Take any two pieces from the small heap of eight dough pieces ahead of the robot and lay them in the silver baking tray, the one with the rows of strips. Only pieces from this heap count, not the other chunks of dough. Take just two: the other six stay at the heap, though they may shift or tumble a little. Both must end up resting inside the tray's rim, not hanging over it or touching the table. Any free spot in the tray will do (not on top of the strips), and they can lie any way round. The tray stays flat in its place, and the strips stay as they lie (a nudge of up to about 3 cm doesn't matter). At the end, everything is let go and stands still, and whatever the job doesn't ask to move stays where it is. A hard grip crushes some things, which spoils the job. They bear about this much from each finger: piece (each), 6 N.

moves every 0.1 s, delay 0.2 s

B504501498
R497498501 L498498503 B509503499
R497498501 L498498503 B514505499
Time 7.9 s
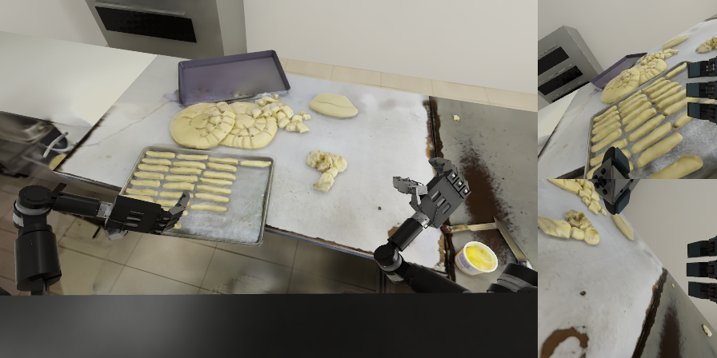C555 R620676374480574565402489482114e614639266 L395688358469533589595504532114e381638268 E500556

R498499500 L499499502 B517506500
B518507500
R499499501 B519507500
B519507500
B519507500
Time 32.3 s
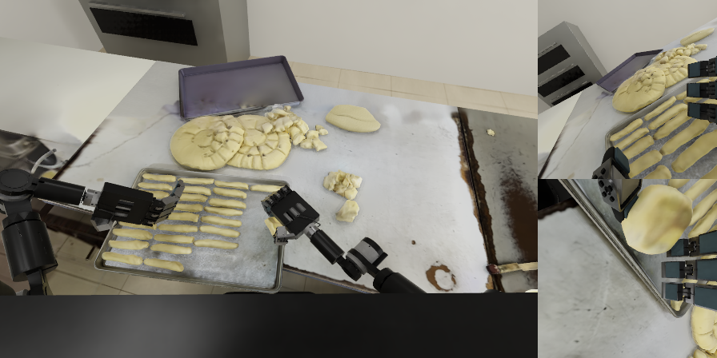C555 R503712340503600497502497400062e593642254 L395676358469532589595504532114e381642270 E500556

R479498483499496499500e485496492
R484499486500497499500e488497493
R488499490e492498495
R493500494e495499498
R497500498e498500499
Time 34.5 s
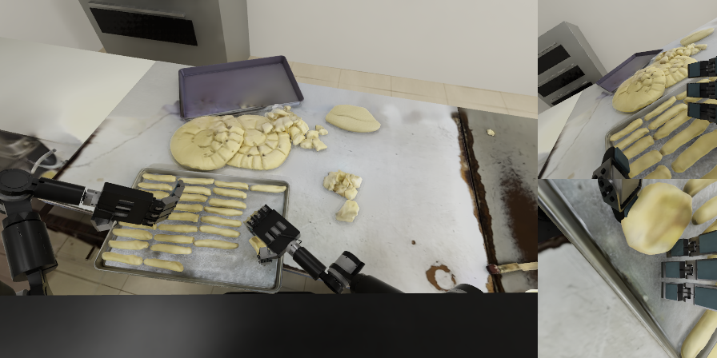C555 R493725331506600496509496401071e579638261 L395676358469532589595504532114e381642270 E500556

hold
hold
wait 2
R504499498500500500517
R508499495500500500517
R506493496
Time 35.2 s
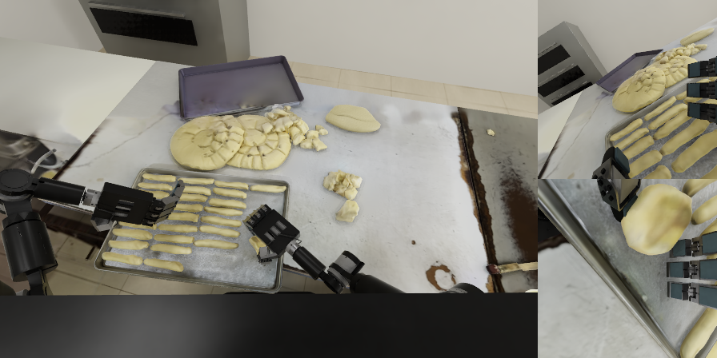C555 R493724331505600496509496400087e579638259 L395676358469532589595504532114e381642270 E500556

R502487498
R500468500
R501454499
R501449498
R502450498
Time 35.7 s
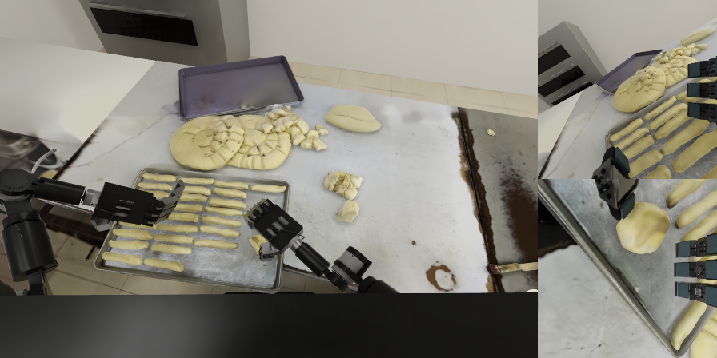C555 R494710331504600496509496400091e586640251 L395676358469532589595504532114e381642270 E500556

R502472499
R502495500
R501502500
hold
hold
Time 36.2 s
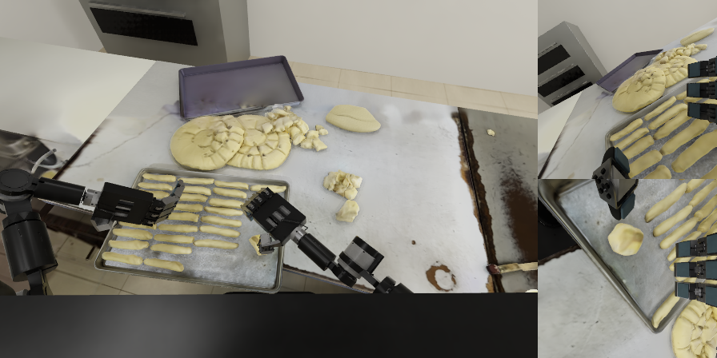C555 R494698330505600496509495400091e595642249 L395676358469532589595504532114e381642270 E500556

hold
R510506510e505502507
R538522537501502498500e515504522
R577537572503505495500e527504540
R613538599503507494500e538501555
R576520564503505496500e525499535
R589510567502506497500e530495537
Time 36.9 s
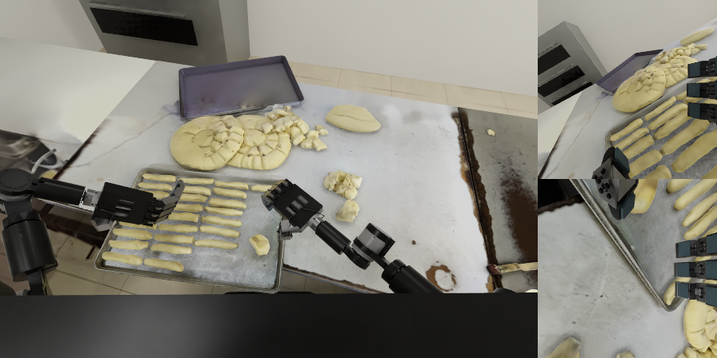C555 R523711356509600497503496400091e603642260 L395676358469532589595504532114e381642270 E500556

R628503584499508501500e543487553
R599499564501507498500e532489536
R588488548501506501500e529486531
R607478550499508505500e537480536
R613472548500510503500e538477533
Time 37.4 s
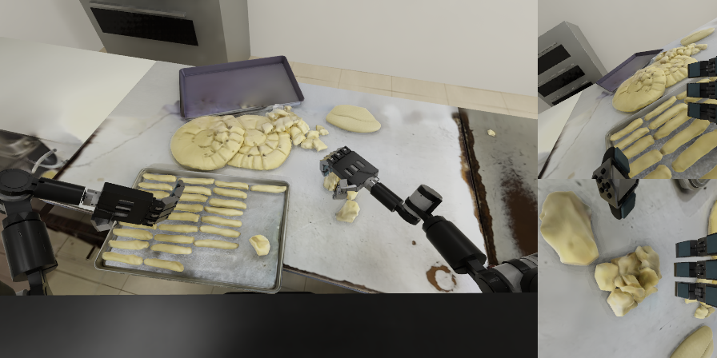C556 R570712384508600496494496400091e622637279 L396676355468532589595504532114e382642267 E500556

R567479524500505503500e524485519
R525492508e509494507
R504498502
hold
hold
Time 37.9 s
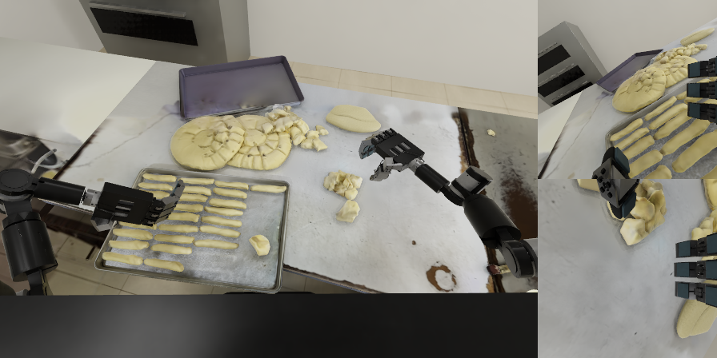C556 R603703398504600495483496402091e632631288 L396676355469532589595504532114e382642267 E500556

hold
R500506500500501500494
R500512500500502500494
R499514500
R498513502500502501500
R498513502
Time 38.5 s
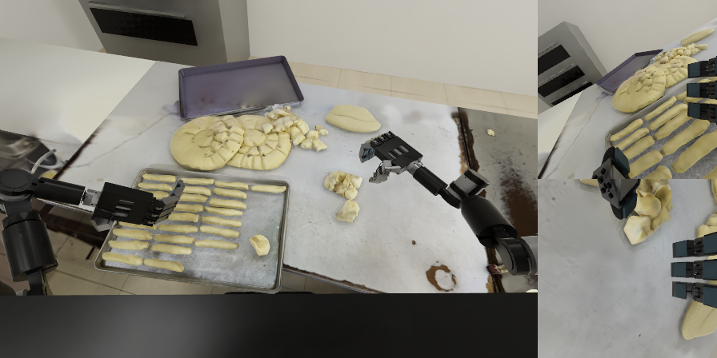C556 R603708398505600495482496402085e630630292 L396676355468532589595504532114e382642267 E500556

R498513502500502500500
R498512502
R498512502500502501500
R498510504500503502500
R499514501
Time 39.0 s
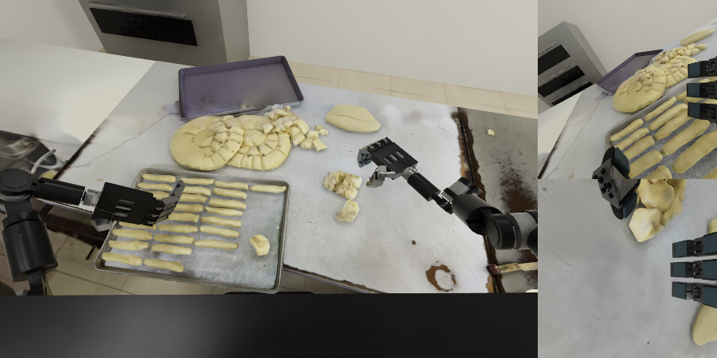C556 R603715398505600494478495402085e625627301 L396676355468533589595504532114e382643268 E500556

R500515500500502500500
R500515501
R499515500500502500500 L500497500
R500515500 L500497500
R500514500500502500500 L499496499
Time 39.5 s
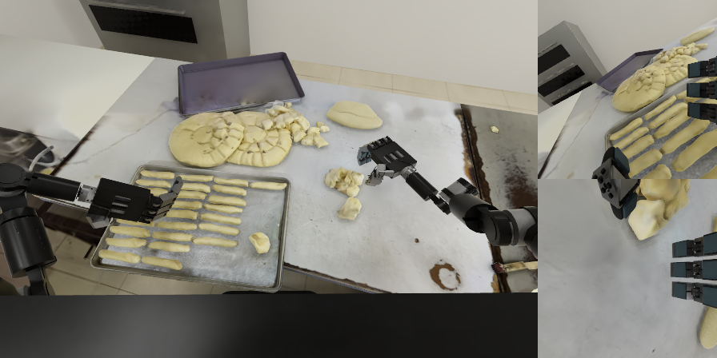C556 R602715401504600495475496403085e623626304 L395671357469532589595504532114e381642272 E500556

R498515500 L500496499
R496514499500502500500 L500496500
R496513499 L500496500
R496511500e499513495 L500495499
R498509500500501500500e499508498 L500496500
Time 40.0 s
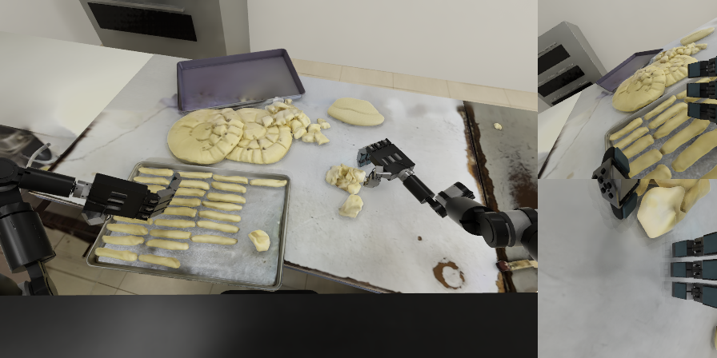C556 R599718399504600494471496404084e619626302 L393666357469533589595504532114e378641274 E500556

R496505498 L499497500
R493501499 L499497499
R492502498 L500497500
R492503497e497504494 L500497500
R494502498e498502498
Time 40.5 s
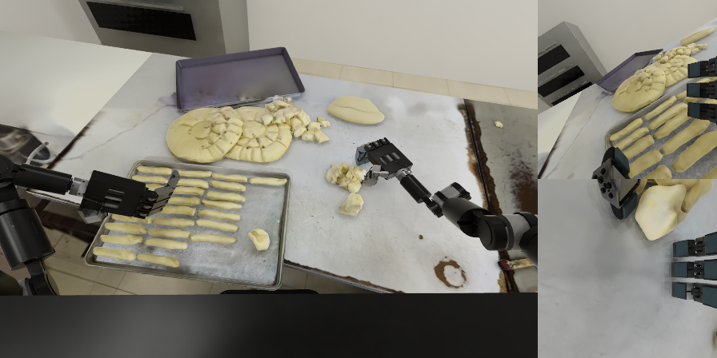C555 R600715402504600496471497404084e622627302 L397662356468532589595504532114e382640275 E500556

R495502498499500501495
R495501499499500501495
R494501499
R494502499
R495502499
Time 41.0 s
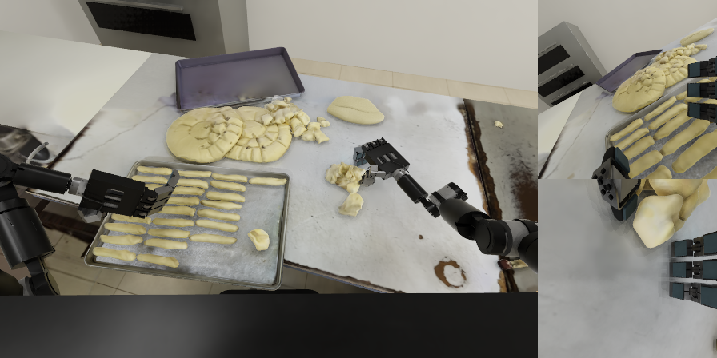C555 R597715401503600495470496405079e621628300 L397662356468532589595504532114e382640275 E500556

R496501499
R496501499
R496501499
R497501499
R497502500500500500482
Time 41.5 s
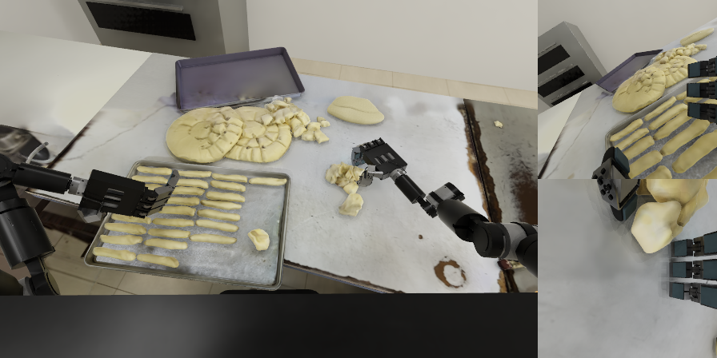C555 R595715401503600495471496405079e620628299 L397662356468532589595504532114e382640275 E500556

R497502502500500500482
R497502502
R498501502e499497507
R498501502e498497507
R498501502
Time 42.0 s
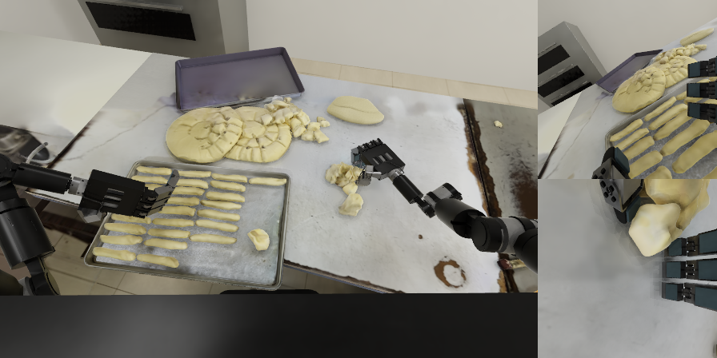C555 R594716402503600495471496405060e619627302 L397662356468532589595504532114e382640275 E500556

R498501503
R498501502500500500493
R498501502500500500493
hold
hold
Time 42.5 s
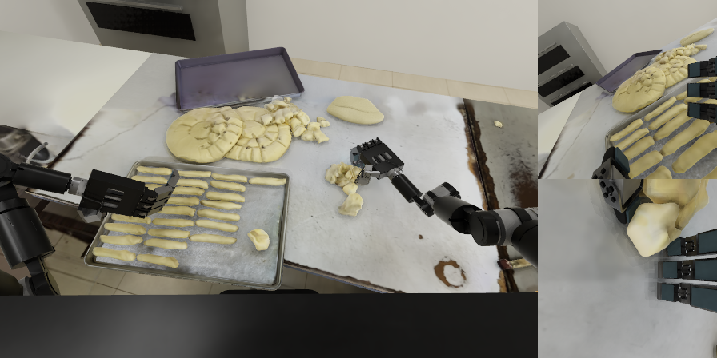C555 R593716402503600495470496405052e618625305 L397662356468532589595504532114e382640275 E500556

hold
hold
hold
hold
R500497499
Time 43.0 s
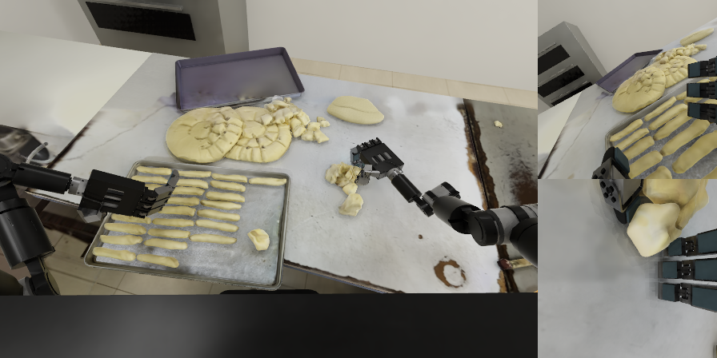C555 R593716403503600495470496405053e618625305 L397662356468532589595504532114e382639275 E500556

R500493500
R499489500
R499488500
R499492500
R499497500 L499503499
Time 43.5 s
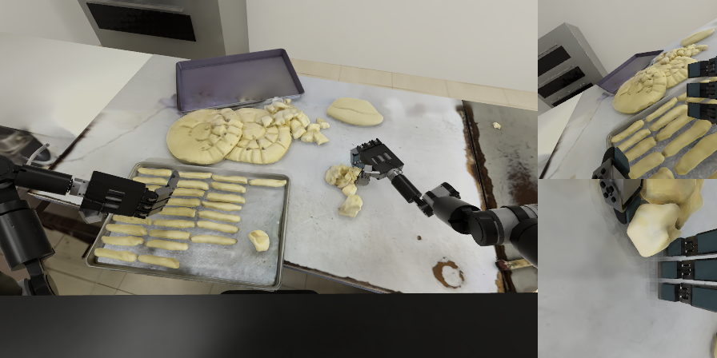C556 R590716401504600494470495405053e614626304 L393663357469532590595504532114e378640275 E500556

L500504500
L500503500
L500502500
hold
hold
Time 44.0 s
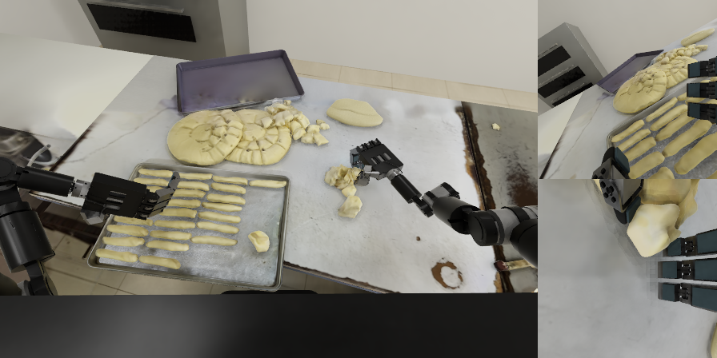C557 R596718399504600494469495405053e620627301 L398666355469532590595504531114e383641272 E500556

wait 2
Re500500500
R499499501499499500500e502503496
R499497501499498500500e504506490
R499495500499498500500e506509485
R499493500498498500500e508511481
R501490500e510511478
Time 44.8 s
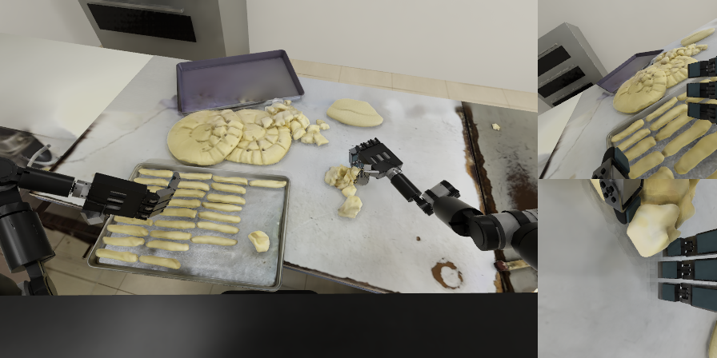C557 R595717399503600493472494404053e621629297 L398666355469532590595504531114e383641272 E500556

R501486499e510511476
R501482498e510510475
R501478499500501499500e510509475
R502477499501502499500e509507477
R501478498e508506480
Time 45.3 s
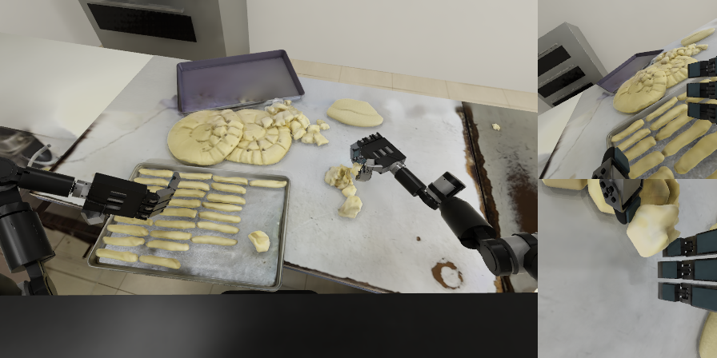C557 R595708399503600492472493404053e626634286 L398666355469532590595504531114e383641272 E500556

R500482498501501500500e507504485
R500488499e504502490
R499494499e502501495
R499498500
hold
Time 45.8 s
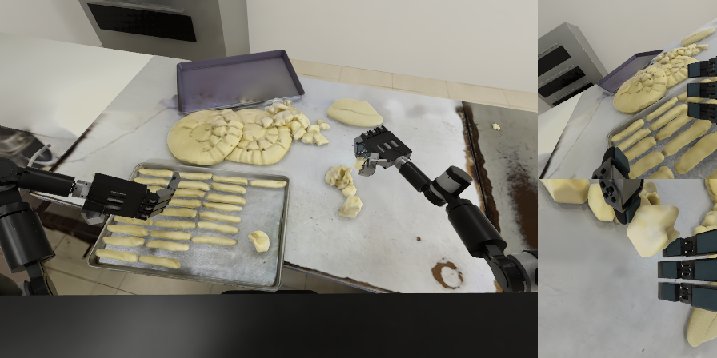C557 R595701399503600493470495405053e628636280 L398666355469532590595504531114e383641272 E500556

R499498499
R499498499
R498498500
hold
hold
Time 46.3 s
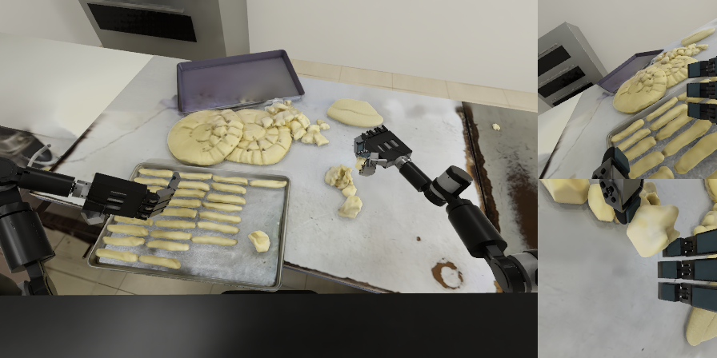C557 R595701399503600493470495405053e628636280 L398666355469532590595504531114e383641272 E500556

hold
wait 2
R495500499e497501498
R482502497501499500500e493502498
R463504493502497500500e488504498
R444505488501495502500e483505497
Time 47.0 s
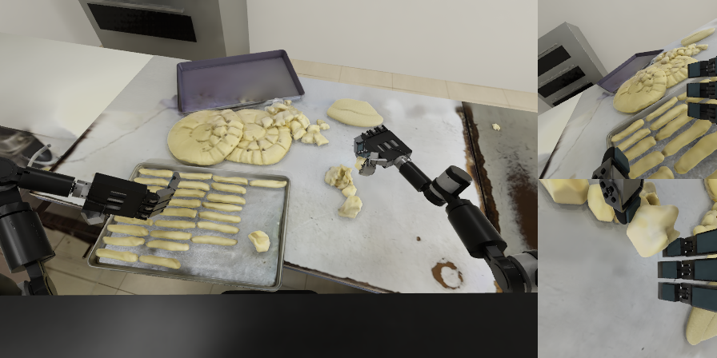C557 R593701398505600494470496405053e627637279 L398666355469532590595504531114e383641272 E500556

R431506483501494502500e479505497
R422505478501493502500e476505496
R414503472500493503500e474505496
R411502467500492502500e472504495
R412500462499491502500e472503495
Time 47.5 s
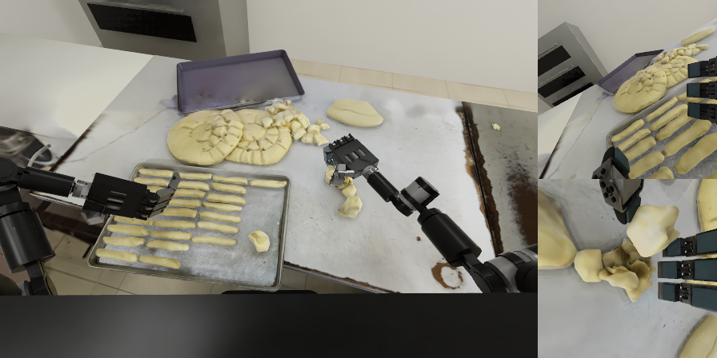C557 R557705388504600497482498402053e616639277 L398666355469532590595504531114e383641272 E500556

R415498458499491501500e473502494
R421496457499491500500e474501494
R428495456498491501500e476500495
R439495460498492500500e479500496
R450495465499493500500e482499496
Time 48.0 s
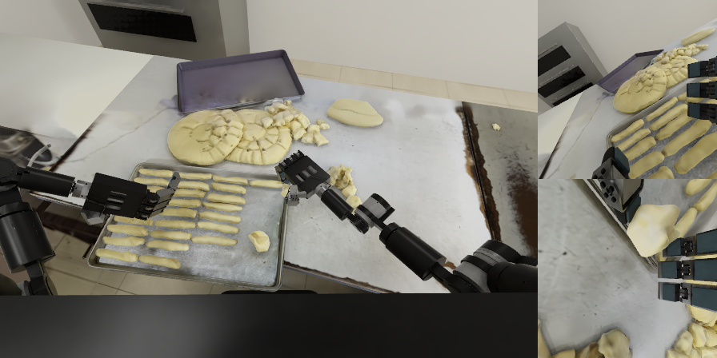C557 R515705367505600496498497400053e603641274 L398666355469532590595504531114e383641272 E500556

R464495473499495500500e487499497
R479497484e493499498
R492498494e497499500
R498498499
hold
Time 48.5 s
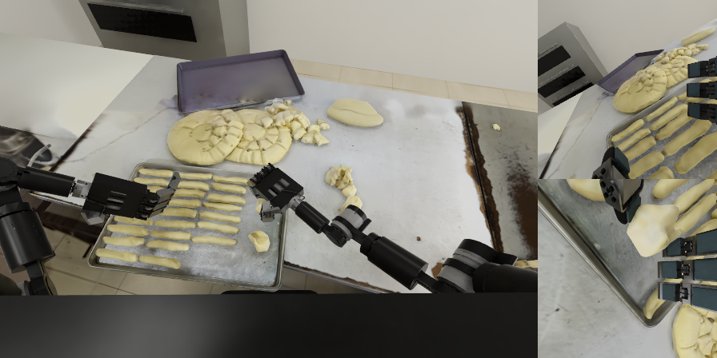C557 R499703355505600495506495400053e597641273 L398666355469532590595504531114e383641272 E500556

hold
hold
R500506500
R500512500
R499514500500499500500
R498513499
